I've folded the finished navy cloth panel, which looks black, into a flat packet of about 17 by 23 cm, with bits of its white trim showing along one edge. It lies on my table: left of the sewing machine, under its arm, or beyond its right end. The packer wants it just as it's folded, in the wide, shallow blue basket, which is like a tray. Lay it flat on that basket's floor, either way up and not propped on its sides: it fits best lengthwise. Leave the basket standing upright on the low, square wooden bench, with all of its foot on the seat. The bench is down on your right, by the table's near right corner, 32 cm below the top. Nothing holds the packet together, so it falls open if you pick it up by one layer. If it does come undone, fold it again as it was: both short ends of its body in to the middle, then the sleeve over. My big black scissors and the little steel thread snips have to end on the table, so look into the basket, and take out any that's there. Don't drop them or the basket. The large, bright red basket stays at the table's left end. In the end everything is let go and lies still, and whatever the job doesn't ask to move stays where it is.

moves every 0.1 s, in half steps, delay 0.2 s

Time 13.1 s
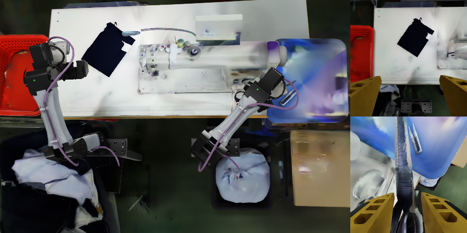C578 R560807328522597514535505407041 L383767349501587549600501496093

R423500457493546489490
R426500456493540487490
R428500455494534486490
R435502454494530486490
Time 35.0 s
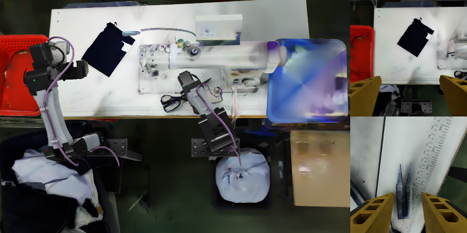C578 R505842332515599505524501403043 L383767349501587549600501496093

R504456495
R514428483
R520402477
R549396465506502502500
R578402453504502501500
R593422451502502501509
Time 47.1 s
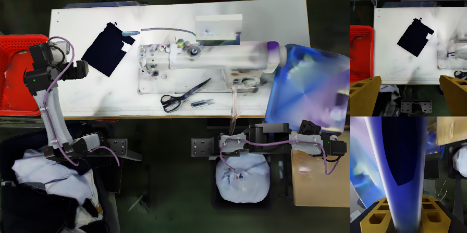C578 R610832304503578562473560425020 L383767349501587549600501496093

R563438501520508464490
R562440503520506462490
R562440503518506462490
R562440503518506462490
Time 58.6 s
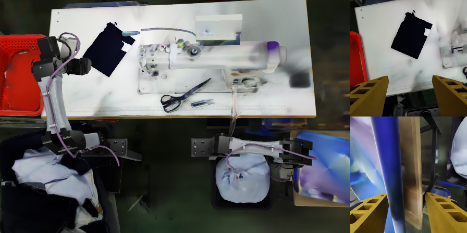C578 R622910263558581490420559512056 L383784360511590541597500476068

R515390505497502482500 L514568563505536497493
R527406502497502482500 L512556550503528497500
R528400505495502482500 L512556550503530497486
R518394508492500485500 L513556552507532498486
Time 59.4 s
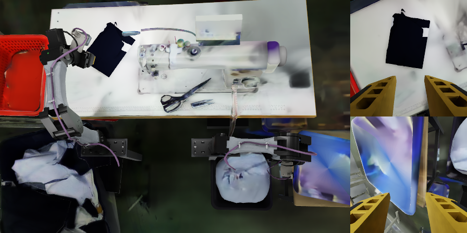C578 R620889267562578492423563509056 L383801374521591537588499452043

R481408534473486498500 L517576553504536495500
R495420522478490495500 L515560540504528495500
R497420518475490492500 L515556540506528495500
R486422519472488495500 L516550543508530496500
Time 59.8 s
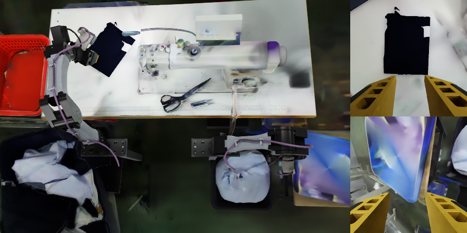C578 R618879273563577492423564498056 L384812380526591533581498442043

R473412531470484497500 L518566550506532495500
R480402538466480494500 L520568548504528495500
R480400536467480492500 L524556545508524494500
R474408530466482494500 L527542542510520495500
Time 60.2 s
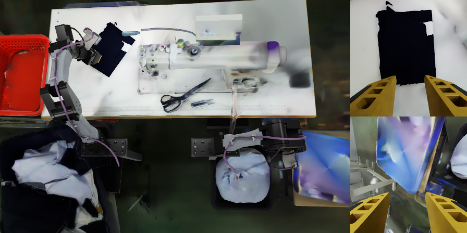C578 R615868280565575491425563483056 L384822385530591529574497433043

R468414530466482494500 L529536541510516495500
R466418527464484493500 L531538535508512496500
R466424523466484494500 L530536530506510495500
R474440509472492495500 L526526525506508495500
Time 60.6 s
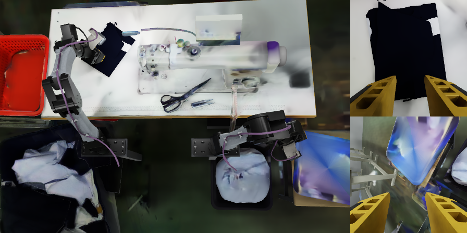C578 R612856289569572491430562465056 L386829389531590529570499429043

R476448503476494495500 L520518517504506495500
R475456500478496495500 L516514509502504494500
R474458502481494494500 L515512505500504494500
R479458502482496492500 L514512502498504493500
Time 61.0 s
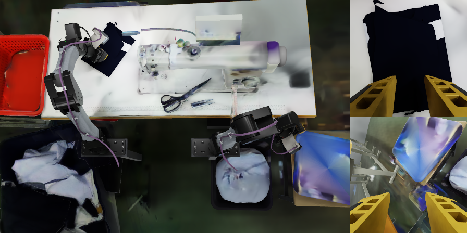C578 R609849293571570490435559453056 L387831392531590531569501428043

R484462499483498493500 L515512500498504493500
R486464498485500493500 L515512500498504493500
R487466496488500492500 L515510500497504495500
R487464494488502492500 L510506501
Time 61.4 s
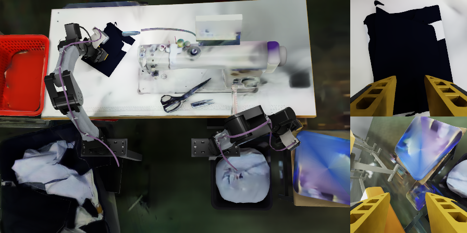C578 R607846296572569490438557446056 L387832392533589531569500428043

R487466496488500492500 L506500502
R489468495490502493500 L501496503
R490472491492502491500 L499496502
R493478489494504492500 L499496502
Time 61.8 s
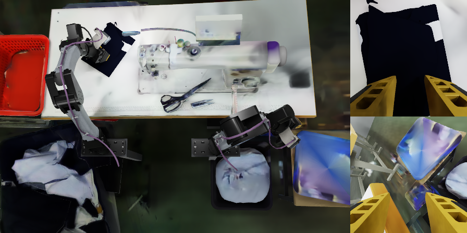C578 R606843297572568490440555443056 L389833392535589530568498427043

R493480487494506492500
R497478489494506492500
R497478491496506492500
R499480491496504492500
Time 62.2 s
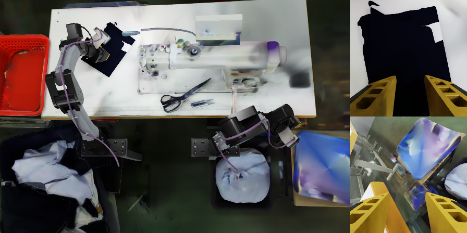C578 R605843297572568489440555442056 L389832392535589530568498427043

R498488493497504495500
R499496496
hold
hold
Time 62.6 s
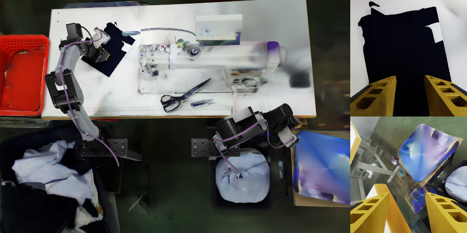C578 R605840296574566486440555442056 L389832392535589530568499427043

hold
hold
R486478517495490496500 L501508504502500501500
R473456533485482493500 L505516512
R465444539481478494500 L505522516504498501500
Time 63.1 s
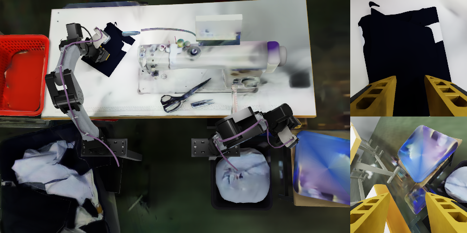C578 R605840296574565486441555441056 L389832392535589530568499427043

R460442536475476492500 L505528516
R452452525470476497500 L502528515
R450464518469478499500 L499528510
R448464517468478496500 L497536503
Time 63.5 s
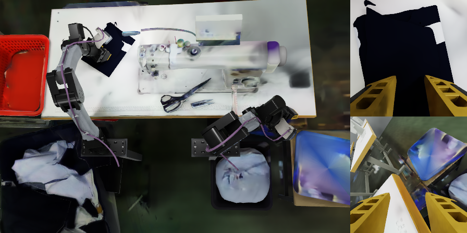C578 R599828306581558494455555430056 L390835394535589531567499426043

R445462516466478496500 L499544497
R450468514468480496500 L497544495
R450464512466478494500 L497546495496494501500
R446464510465476491500 L495550494496492501500
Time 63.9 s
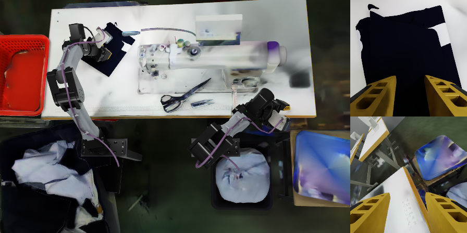C578 R591819313585552500470549419056 L390836395534588533567502426043

R453470508469480492500 L496550492494492500500
R451470508468478490500 L500548479494480500500
R448470507466476489500 L504546468492468500500
R456476505469480490500 L503546463490468499500
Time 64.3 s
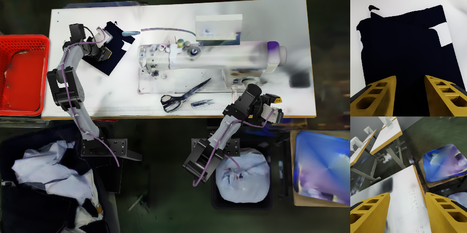C578 R583811318588546506485542411056 L390837397535586536568503427043

R453470502470478489500 L510544449487464502500
R448470505465474485500 L515544431483460501500
R460476502472480489500 L511544432480466502500
R460472502471478485500 L511546424477464501500
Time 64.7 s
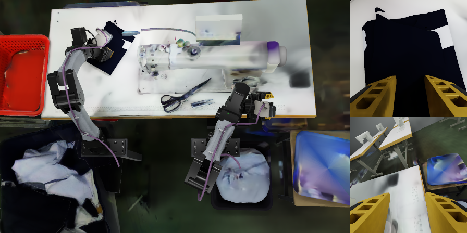C578 R574805322590541517503533406056 L392837396531583545577506436043

R457470503470476482500 L509546419477460501500
R443462514467466479500 L513546404477454501500
R441456515470464476500 L515546398475452500500
R444456512468466475500 L511546399475450500500
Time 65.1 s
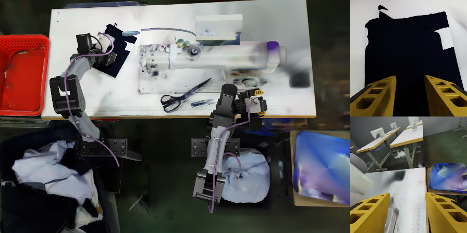C578 R564800326589535529522523405056 L397837390527583549584504447043

R446452512469466473500 L506546399477448501500
R448450513471468472500 L504546399476448503500
R448450511474466471500 L503546396476448503500
R448454511475466471500 L501546396476446503500
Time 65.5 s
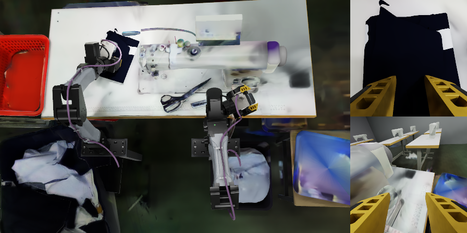C578 R553794330584528546546508411056 L402837381519583552593502462043

R448456511476466469500 L500546393477446501500
R446458512476466469500 L498546393477446501500
R443462514479466468500 L496546392477446501500
R441464513479466468500 L496546392476446503500
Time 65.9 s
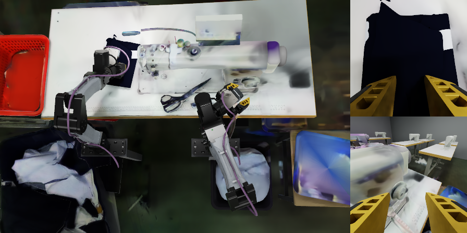C578 R541790334575523562565492424056 L407837373511583554598500480043

R441468513481466467500 L493546389476446503500
R437472514483466467500 L492546386476446503500
R434478515483466467500 L486546383474444502500
R457482510489480476500 L485546382474444504500
